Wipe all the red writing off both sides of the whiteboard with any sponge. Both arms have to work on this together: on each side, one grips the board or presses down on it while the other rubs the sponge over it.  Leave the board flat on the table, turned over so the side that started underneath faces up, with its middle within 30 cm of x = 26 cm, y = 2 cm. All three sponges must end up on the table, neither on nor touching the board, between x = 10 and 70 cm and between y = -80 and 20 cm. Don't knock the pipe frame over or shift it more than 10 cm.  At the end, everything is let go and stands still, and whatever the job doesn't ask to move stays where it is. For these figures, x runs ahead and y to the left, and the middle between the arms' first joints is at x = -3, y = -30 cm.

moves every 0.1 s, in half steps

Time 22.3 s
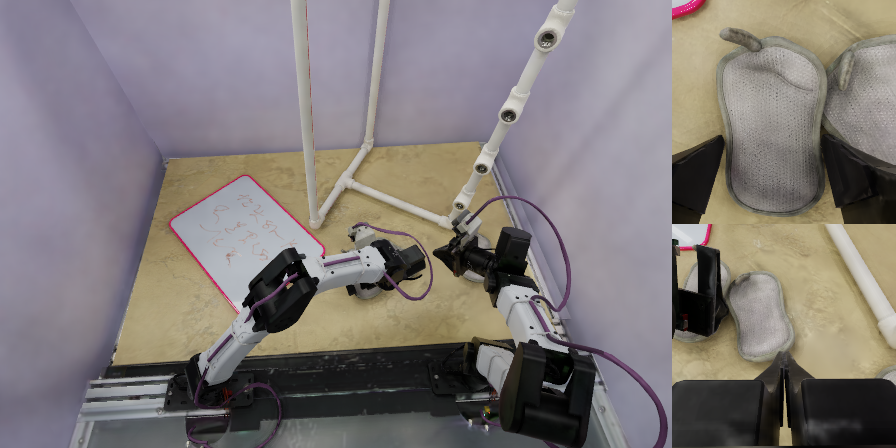C556 R561704361434536567572501570000 L516730358469574560590501544089

L497494503
L500492503
L500494503
L500496503
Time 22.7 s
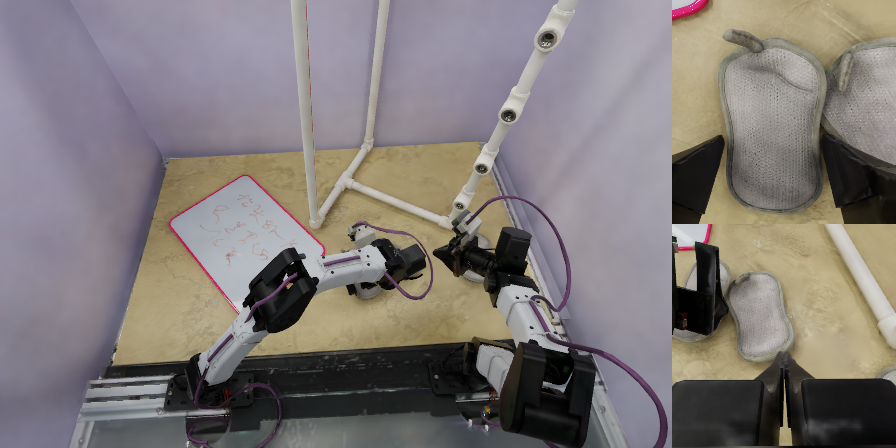C556 R561704361434536567572501570000 L516729358469574560589501545089

hold
hold
hold
hold
hold
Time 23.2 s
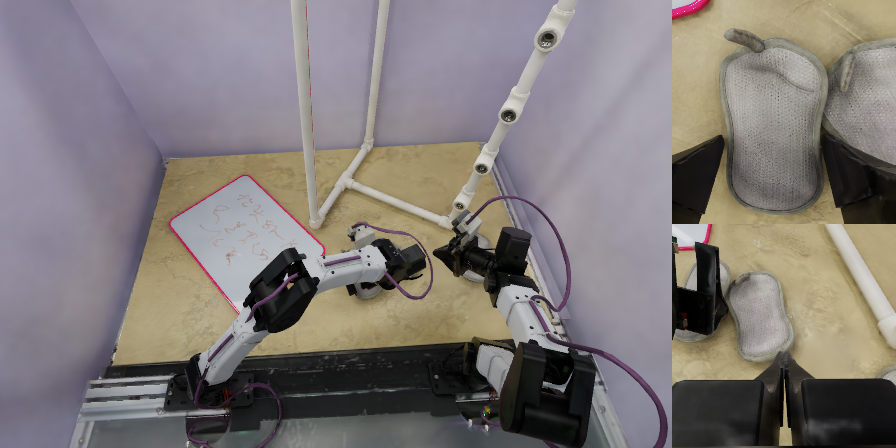C556 R561704361434536567572501570000 L516729358469574560589501546089

L500498503503502500460
L500498503503502500460
L500498503501502499460
L496498502501502501460
